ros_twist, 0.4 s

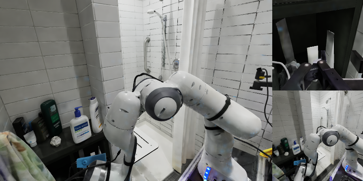R 531 338 0, 81 -54 -24, -56 -83 0, 50. Camera -84 602 639, 67 -66 -34, -71 -70 -4

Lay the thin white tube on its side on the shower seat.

twist: {linear: {x: -0.001, y: 0.001, z: 0.001}, angular: {x: -0.01, y: 0.00, z: 0.00}}
gripper: {position: 0.050}
